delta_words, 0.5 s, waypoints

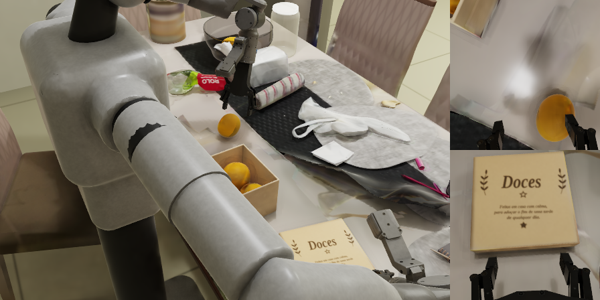R 262 746 519, -19 71 68, 96 0 26, 72. L 33 709 1074, -14 94 -32, -89 2 46, 72. Camera 830, 0 63 78, 100 0 0

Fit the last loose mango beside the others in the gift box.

R right 0 tipaway 0 open 1 L left 4 down 14 away 52 tipaway 1 cw 14 tipleft 1 open 1
